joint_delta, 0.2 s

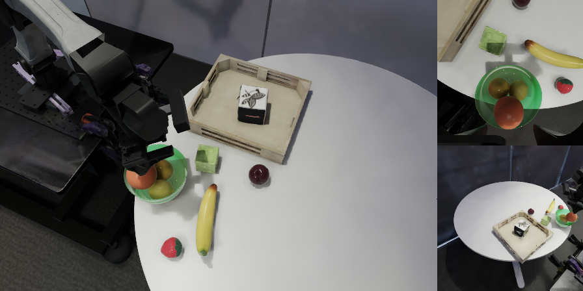R joints -19 123 107 -65 -8 -54, 405 -148 154, 21 8 -98, 58 -81 6, 74. Camera 708 -401 770, -21 48 -85, 92 40 0

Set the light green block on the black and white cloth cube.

R542435476554538708500
